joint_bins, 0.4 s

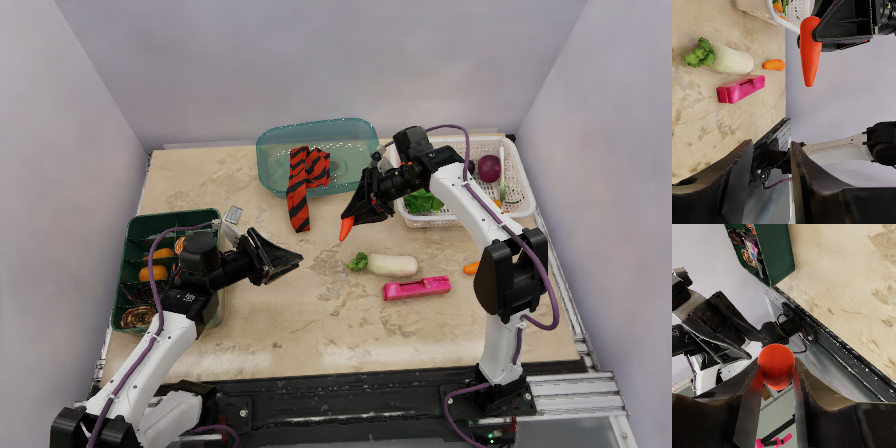R joints 18 115 105 -55 -53 41, 359 -28 220, -1 84 -55, -19 -54 -82, 25. L joints -15 62 36 4 40 -64, 263 95 216, 52 -80 -30, -1 -35 94, 32. Camera -97 18 961, 51 -2 -86, -5 -100 -1

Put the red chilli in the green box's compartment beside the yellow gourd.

135 134 133 132 121 123 36 109 124 121 140 102 108 96
